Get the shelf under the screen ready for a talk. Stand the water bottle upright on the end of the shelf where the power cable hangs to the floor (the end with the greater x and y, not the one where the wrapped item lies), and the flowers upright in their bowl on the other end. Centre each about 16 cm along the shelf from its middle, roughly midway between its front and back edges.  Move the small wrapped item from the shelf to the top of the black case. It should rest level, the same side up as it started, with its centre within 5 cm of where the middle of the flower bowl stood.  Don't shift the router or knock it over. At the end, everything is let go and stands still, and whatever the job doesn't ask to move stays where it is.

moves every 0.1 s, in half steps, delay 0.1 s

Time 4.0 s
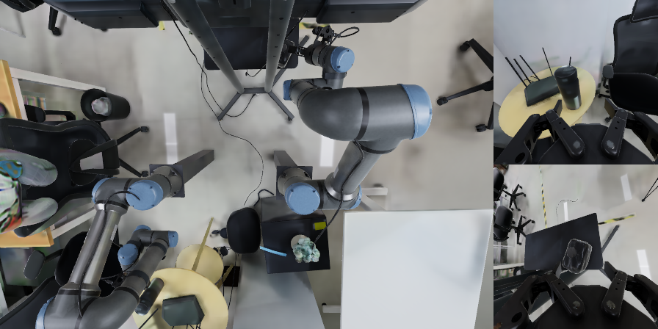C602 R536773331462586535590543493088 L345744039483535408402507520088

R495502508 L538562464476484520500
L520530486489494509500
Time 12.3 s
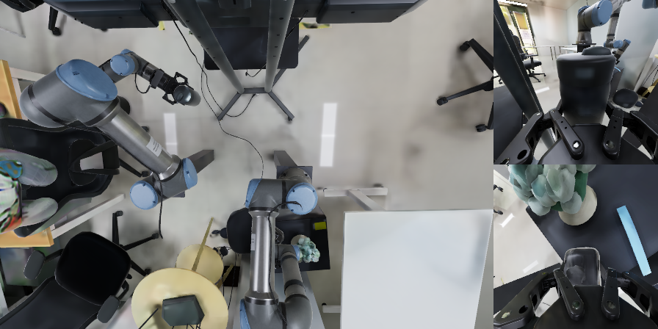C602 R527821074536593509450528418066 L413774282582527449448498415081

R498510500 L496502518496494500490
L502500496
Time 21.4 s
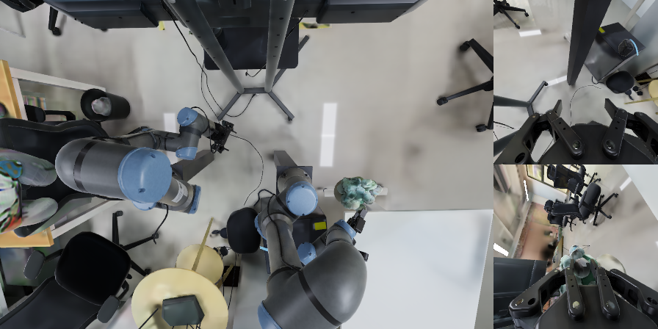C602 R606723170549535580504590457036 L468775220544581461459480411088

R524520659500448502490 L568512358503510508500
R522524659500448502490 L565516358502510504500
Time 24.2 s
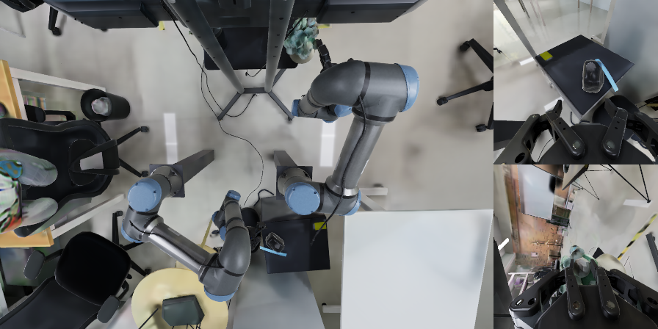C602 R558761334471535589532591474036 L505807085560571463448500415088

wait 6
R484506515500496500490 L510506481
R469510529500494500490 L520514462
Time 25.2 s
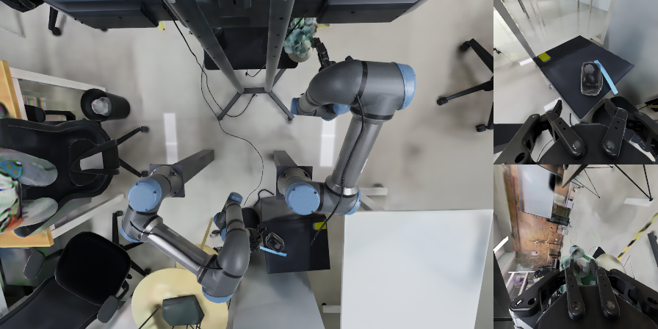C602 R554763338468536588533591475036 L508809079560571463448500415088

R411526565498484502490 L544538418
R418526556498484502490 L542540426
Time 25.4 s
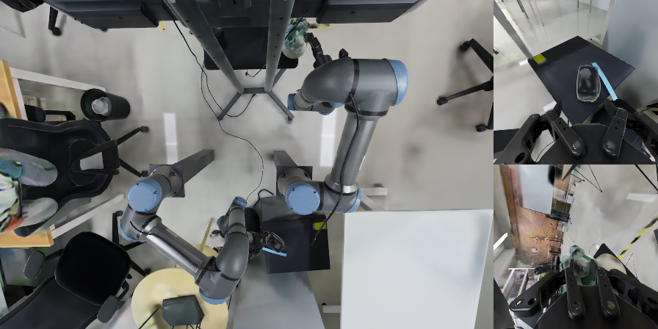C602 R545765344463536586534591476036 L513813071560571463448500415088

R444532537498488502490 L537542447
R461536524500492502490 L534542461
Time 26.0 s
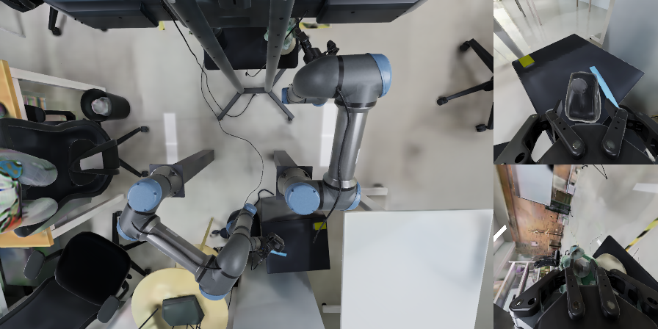C602 R537773350458536583534591478036 L522823061560571463448500415088

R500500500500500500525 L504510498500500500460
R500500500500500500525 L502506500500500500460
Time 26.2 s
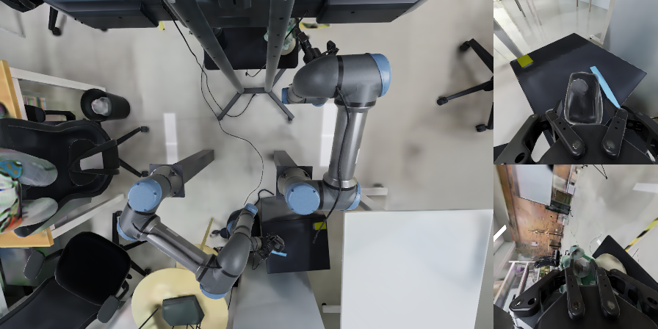C602 R537773350458536583534591478036 L523823061560571463448500415087

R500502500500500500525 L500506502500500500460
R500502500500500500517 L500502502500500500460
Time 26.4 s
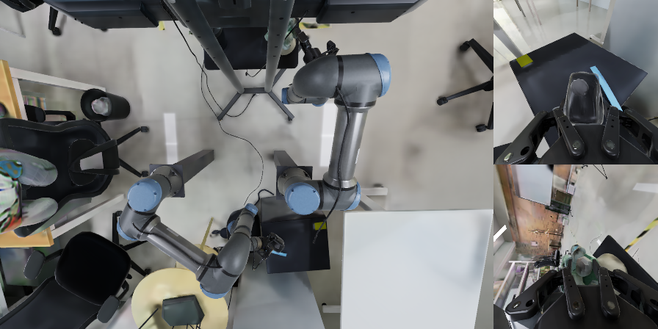C602 R537773350458536583534591478058 L523824061560571463448500415065

R505496486 L500504502500500500460
R513488473 L500504502500500500460
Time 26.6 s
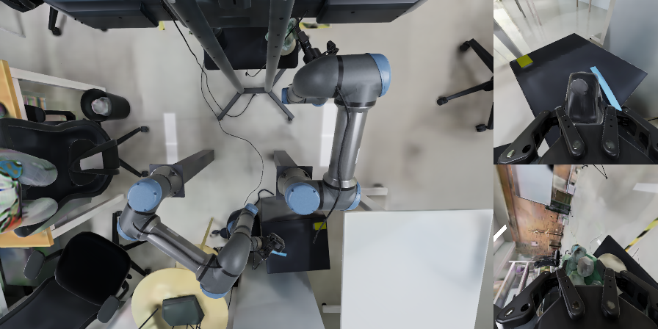C602 R537773349458536583534591478061 L523824061560571463448500415065

R525478452 L500488502500500500460
R532470443 L500472502
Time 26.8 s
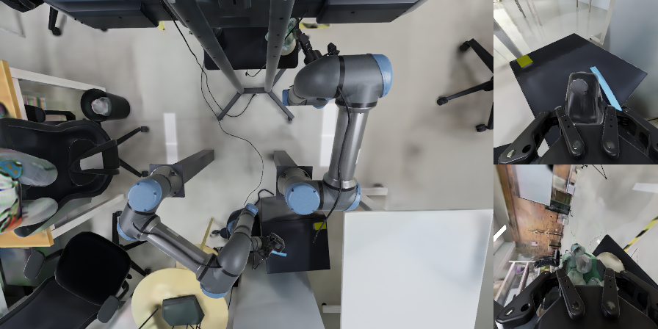C602 R539772345458536583534591478061 L523824061560570463448500415065

R535466433 L498454502
R533466433 L502448500
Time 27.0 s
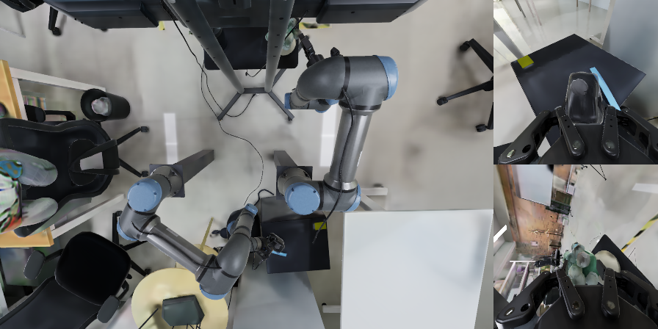C602 R542769339458536583534591478061 L523820061560571463448500415065

R527472446 L502464500
R522480458 L502484500
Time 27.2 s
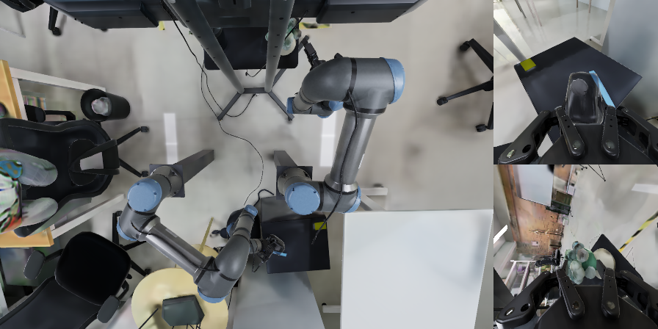C602 R545766333458536583534591478061 L523816061560571463448500415065

R512488479
R505494490
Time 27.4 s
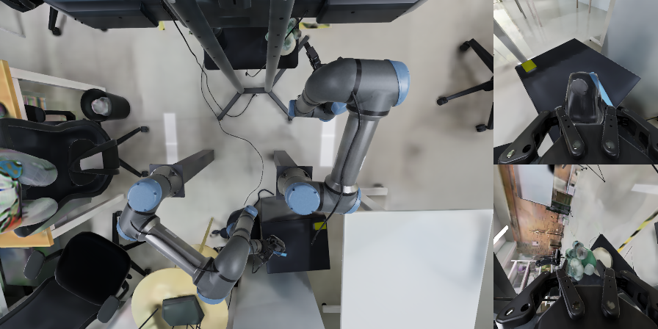C602 R547765331458536583534591477061 L523816061560571463448500415064

hold
hold
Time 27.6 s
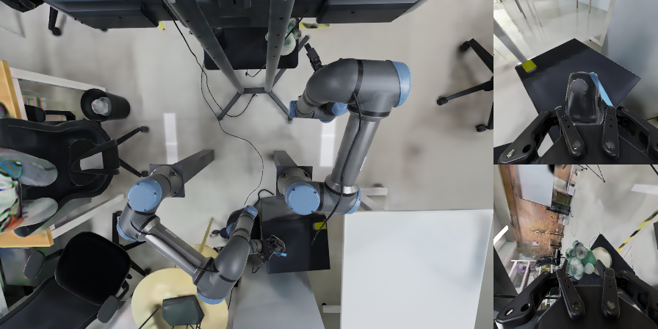C602 R547765331458536583534591478061 L523816061560571463448500415064

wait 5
L522492498
L547486497
L587476493500498500490
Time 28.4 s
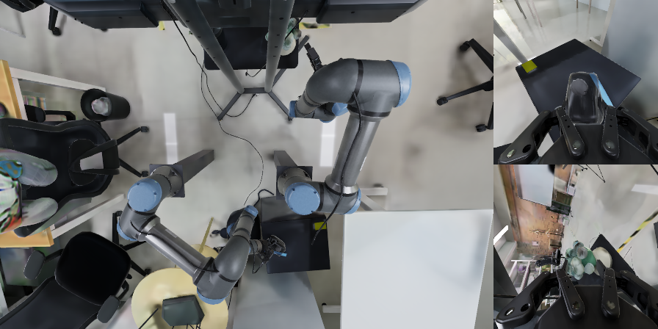C602 R547765331458536583534591478061 L526815061560571463448500415064

L611470491
L634476489500496500490
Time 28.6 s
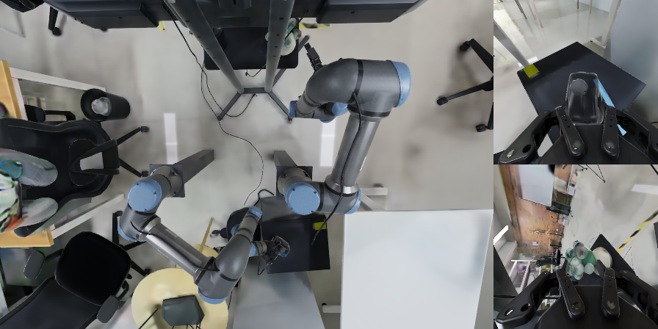C602 R547765331458536583534591478061 L535812060561571463448500414064

L638488490
L628518491500496500490
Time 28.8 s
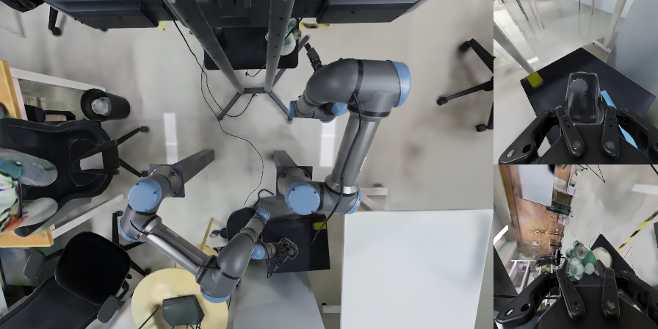C602 R547765331458536583534591478061 L548810059561570464449500414064

L611544493
L573560495
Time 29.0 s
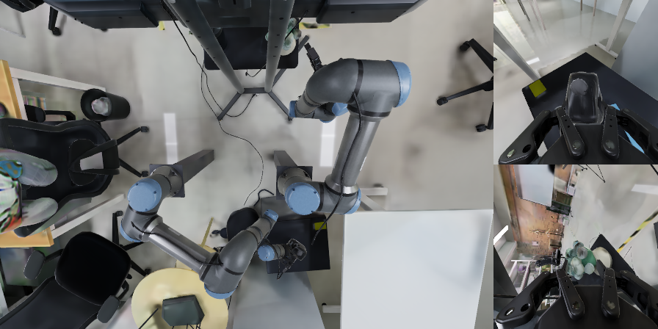C602 R547765331458536583534591478061 L559813058562570464450500413064

L544558498
L512548499
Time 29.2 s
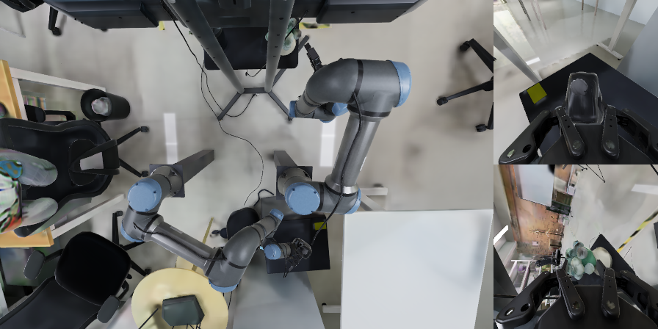C602 R547765331458536583534591478061 L564818058562570464450500413064

L506536501
L498520500
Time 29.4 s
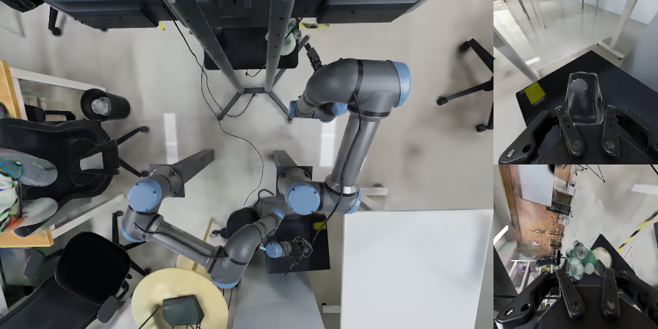C602 R547765331458536583534591478061 L565821058562570465450500413064

L498512500
L498506500
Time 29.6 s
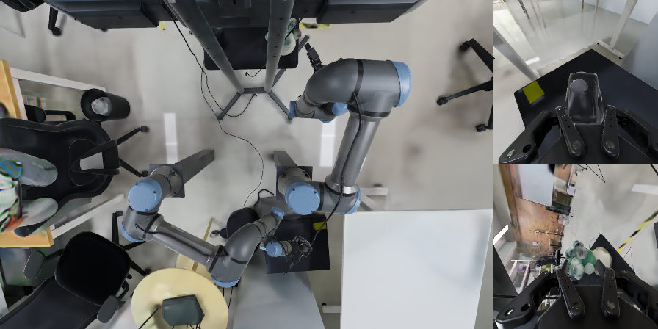C602 R547765331458536583534591478061 L565822058562570465450500413064

L498506500
L498506500
L496506500
L498504500
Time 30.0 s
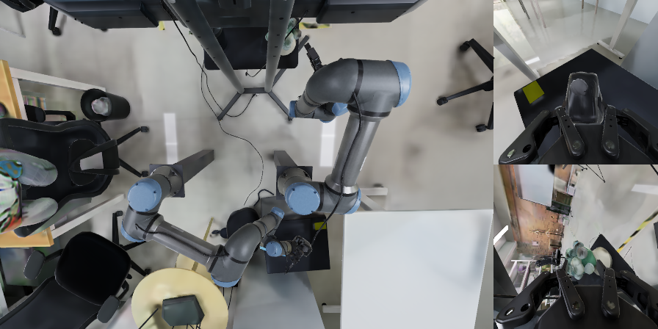C602 R547765331458536583534591478061 L565822058561571465450500413064

hold
hold
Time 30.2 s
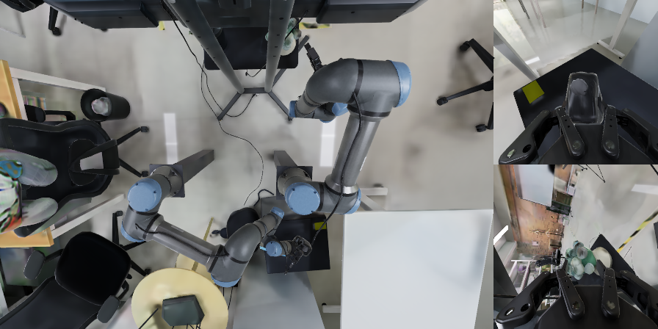C602 R547765331458536583534591478061 L565822058561571465450500413064

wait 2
L500500500500498500524
L500502500500498500524
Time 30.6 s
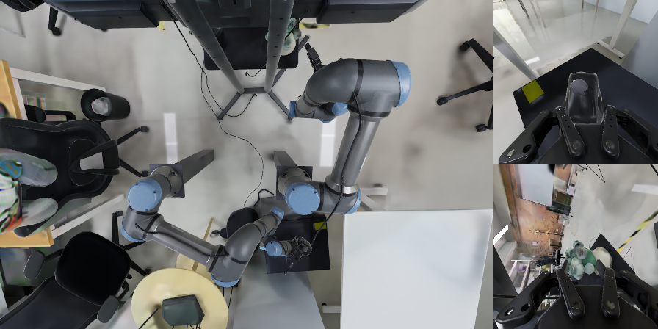C602 R547765331458536583534591478061 L565822058561571465450500413064

L500502500500498500524
L500502500500500500517
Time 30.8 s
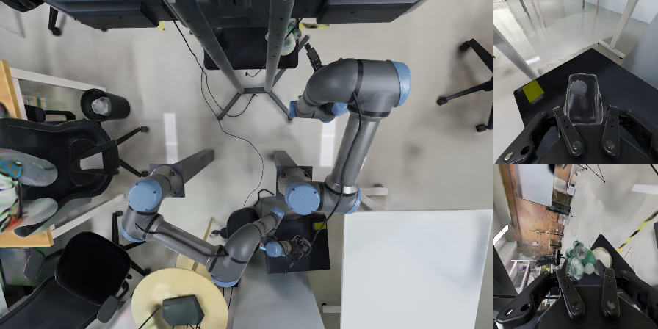C602 R547765331458536583534591478061 L565823058562571465451500413082

L485480509500500500505
L472460517
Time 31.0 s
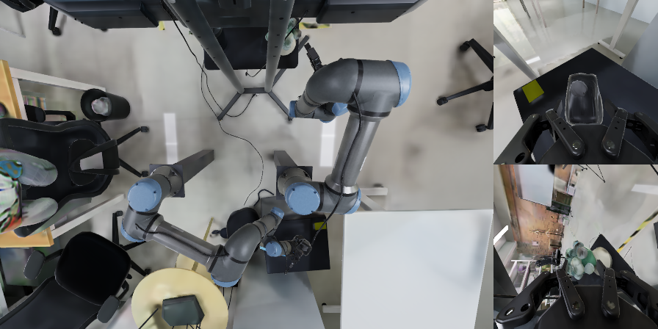C602 R547765331458536583534591478061 L564822058561571465451500413088

L447424531
L438402538
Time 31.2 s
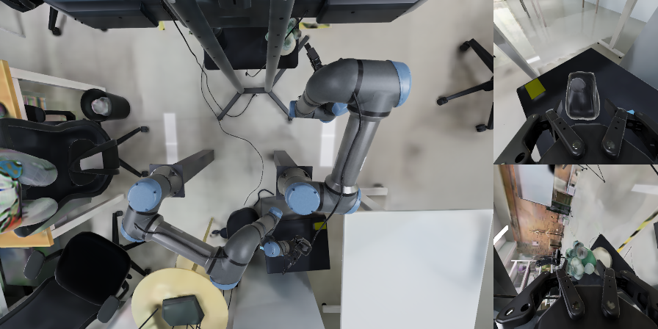C602 R547765331458536583534591478061 L560817060561571465451500413088

L440408534
L457428526
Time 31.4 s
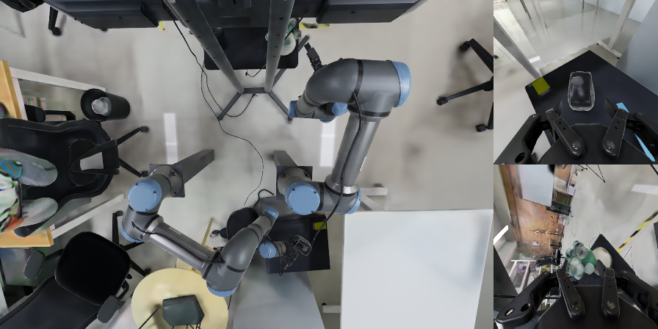C602 R547765331458536583534591478061 L553808064561571465451500413088

L481464512
L493482507
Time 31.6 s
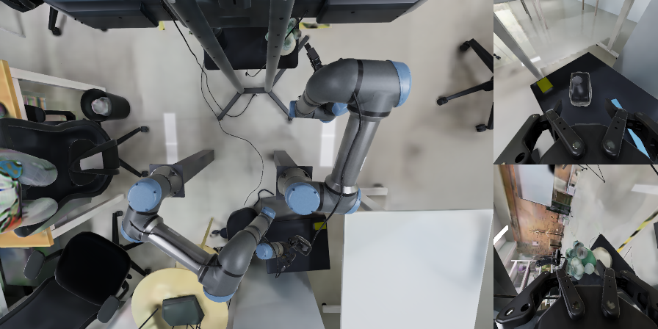C602 R547765331458536583534591478061 L550804066561571465451500413088

L504496500
hold
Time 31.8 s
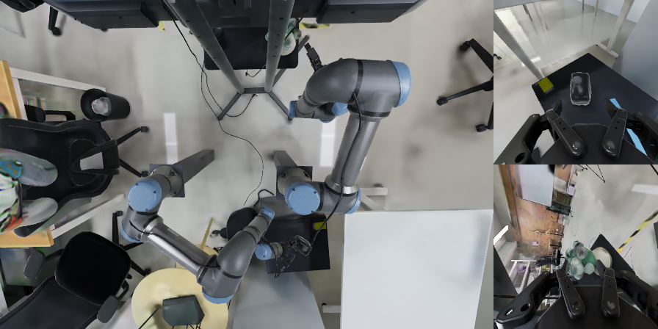C602 R547765331458536583534591478061 L551804066561571465451500413088

hold
hold
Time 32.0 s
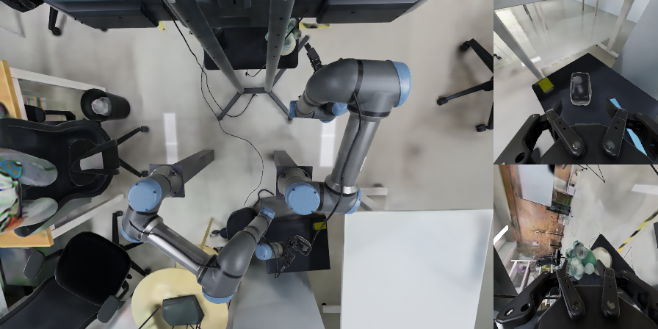C602 R547765331458536583534591478061 L551804066561571465451500413088

hold
hold
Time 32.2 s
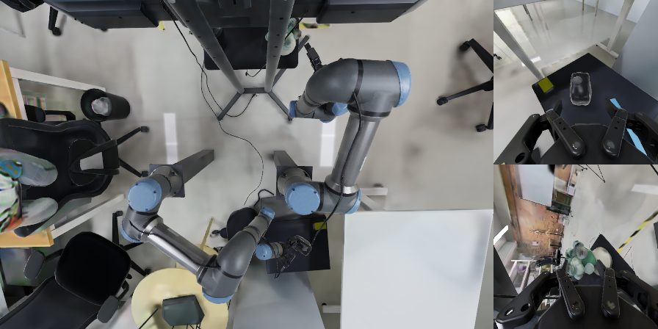C602 R547765331458536583534591478061 L551804066561571465451500413088

hold
hold
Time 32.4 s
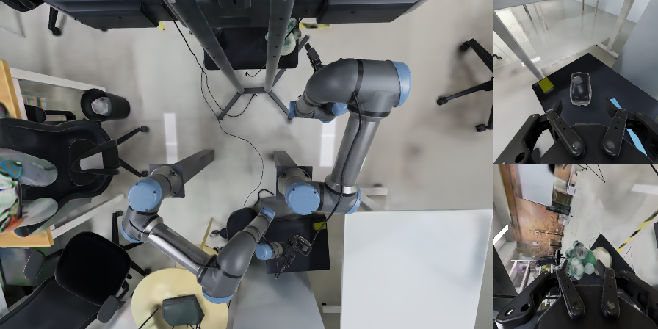C602 R547765331458536583534591478061 L551804066561571465451500413088

hold
hold
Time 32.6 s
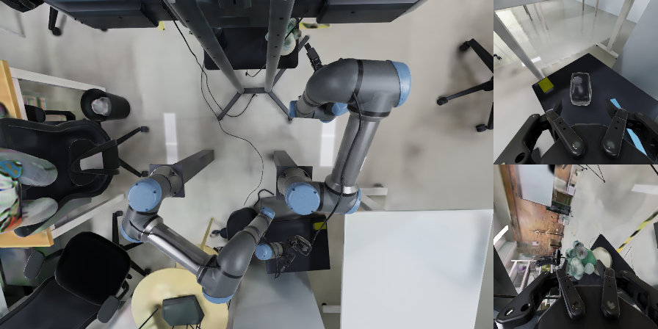C602 R547765331458536583534591478061 L551804066562571465451500413088

hold
hold
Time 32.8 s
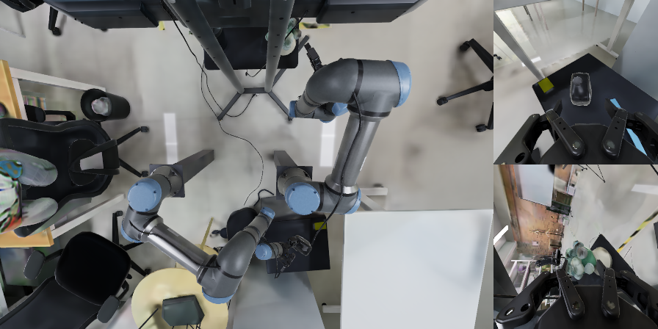C602 R547765331458536583534591478061 L551803066562571465451500413088

done
